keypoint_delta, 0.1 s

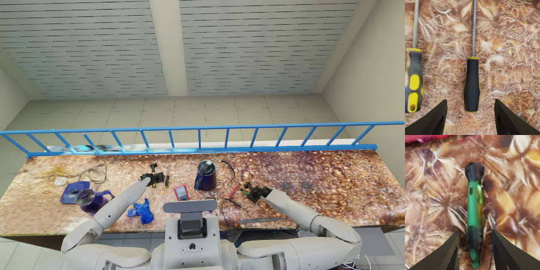R 323 1338 507, -31 91 28, 68 0 73, 34. L -320 1237 605, 21 84 49, 96 -27 6, 49. Camera 1352, -1 78 63, 100 2 0

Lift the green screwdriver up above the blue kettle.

R500500500503500503497500497 L498498502505499499496502499
